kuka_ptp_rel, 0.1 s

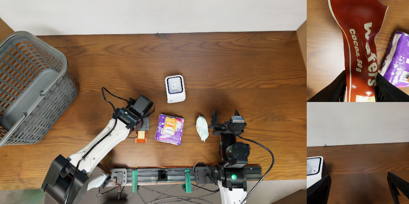R joints -3 0 1 -6 1 0, 242 -261 184, 99 -7 -9, -7 -100 2, 81. L joints -37 83 53 -49 -1 -38, 221 88 99, 16 -9 -98, 3 -99 10, 36. Camera 39 30 944, 32 0 -95, -2 -100 0

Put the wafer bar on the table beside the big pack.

R: GRIP(80.2)
L: PTP_REL {A1 -0.23, A2 1.87, A3 -1.62, A4 3.06, A5 0.16, A6 -0.10}
L: GRIP(34.7)
